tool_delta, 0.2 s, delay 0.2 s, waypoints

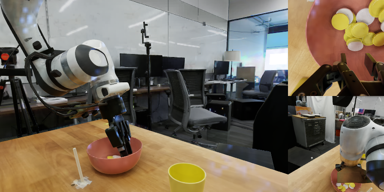R -57 244 509, 29 94 -20, 20 14 97, 39. Camera 296, 0 14 99, 100 2 0

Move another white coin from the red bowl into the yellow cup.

R505505520503510512500
